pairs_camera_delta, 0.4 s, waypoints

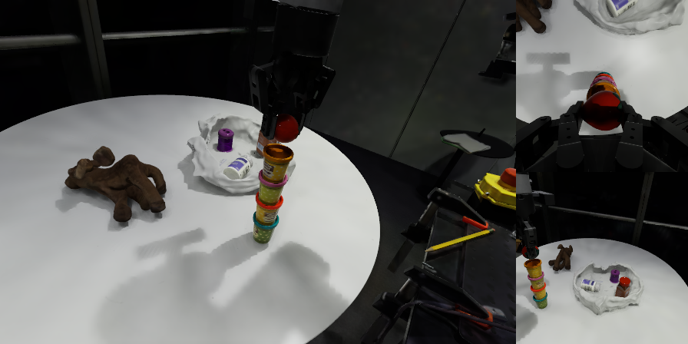R 39 -71 417, -15 82 56, 84 -19 50, 42. Camera 420, 15 -81 -56

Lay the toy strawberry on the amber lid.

position x=-4 y=+17 z=+11 rotation rx=-0.1 ry=-0.1 rz=-0.1 grip=-39
